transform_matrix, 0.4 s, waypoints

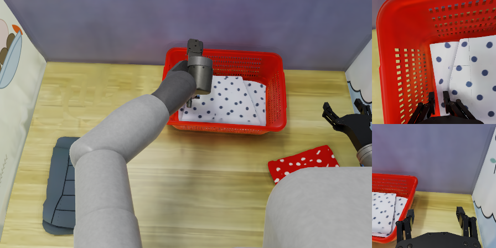R 462 -231 218, 95 14 -27, 14 -99 -2, 72. L 590 161 50, 36 16 -92, -6 -98 -19, 15. Camera 28 147 980, 45 0 -89, 0 -100 0
right matrix: 0.267 0.143 0.953 0.462 0.019 -0.990 0.143 -0.231 0.964 -0.020 -0.267 0.218; gripper: 0.072
left matrix: 0.933 -0.060 0.356 0.590 -0.124 -0.980 0.158 0.161 0.339 -0.191 -0.921 0.050; gripper: 0.015

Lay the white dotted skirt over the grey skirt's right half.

left matrix: 0.931 -0.059 0.359 0.591 -0.136 -0.971 0.194 0.167 0.338 -0.230 -0.913 0.047
